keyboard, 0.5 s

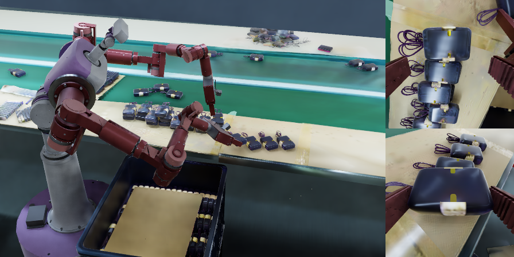R 188 1120 1550, 76 58 29, 43 -12 -90, 87. L 93 1039 1697, 16 99 -1, -1 -1 -100, 92. Camera 1173, 0 56 83, 100 0 0

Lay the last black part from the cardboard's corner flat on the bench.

R> d1 f12 w7 i5 e3 j1 x41 L> d7 f12 s5
